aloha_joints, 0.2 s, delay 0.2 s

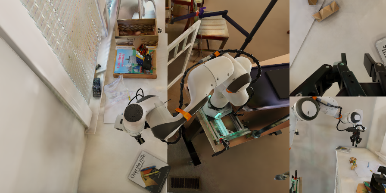R joints 13 14 -1 -87 -2 101 -3, 627 125 121, 0 -4 -100, -25 97 -4, 35. Camera 657 392 1080, -13 -44 -89, -96 29 0
[0.222, 0.245, -0.012, -1.511, -0.043, 1.770, -0.047, 0.40]

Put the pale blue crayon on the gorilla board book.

[0.122, 0.206, -0.044, -1.534, 0.004, 1.764, -0.375, 0.48]
